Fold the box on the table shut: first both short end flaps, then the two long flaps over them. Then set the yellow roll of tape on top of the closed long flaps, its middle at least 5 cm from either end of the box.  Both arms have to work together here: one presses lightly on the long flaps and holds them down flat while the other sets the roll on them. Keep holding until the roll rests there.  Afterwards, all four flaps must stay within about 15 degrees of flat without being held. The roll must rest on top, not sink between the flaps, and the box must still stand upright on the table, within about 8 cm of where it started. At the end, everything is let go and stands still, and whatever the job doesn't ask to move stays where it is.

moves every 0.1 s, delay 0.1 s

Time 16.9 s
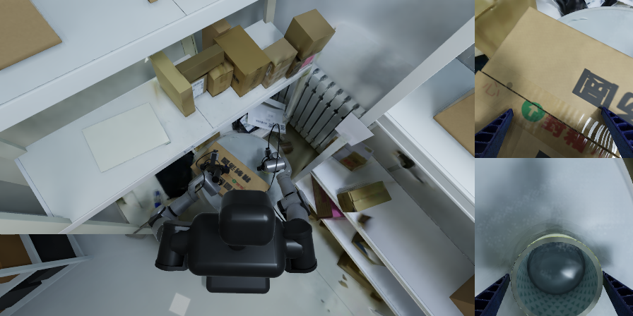C571 R553863359495595531599500517102e564760285 L470824353509578562599502484104e417767268

R501504501500500500469 L498504497
R501501500500500500469 L497504497
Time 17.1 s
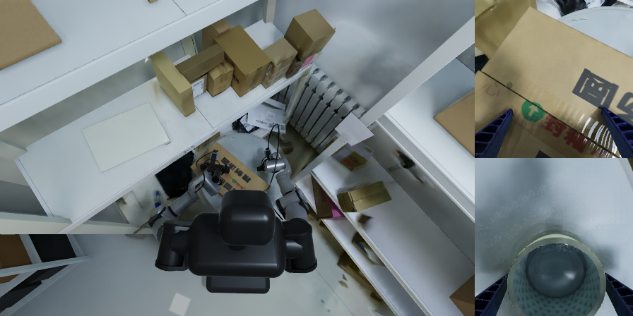C571 R553865359495595530599500517096e563760286 L470824353509578562599502484104e417767268

R500500500500501500481 L498504497
R500500500500501500486 L498504497
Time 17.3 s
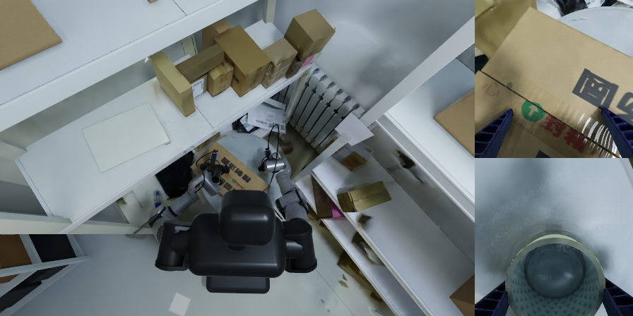C571 R553865359495595530599500517086e563760286 L470824353509578562599502484104e417767268

R500500500500500500486 L497504497
R501500500500500500486 L498504497
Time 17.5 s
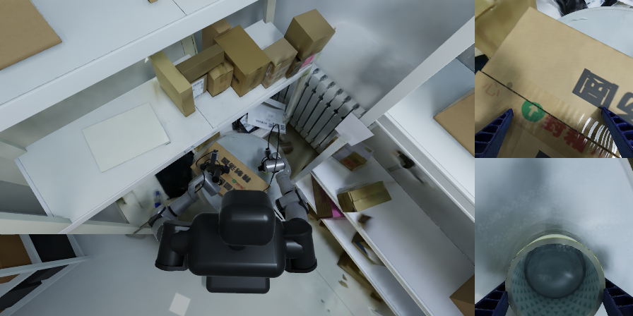C571 R553865359495595530599500517086e563760286 L470824353509578562599502484104e417767268

R499483499 L498504497
R498466497 L498504497
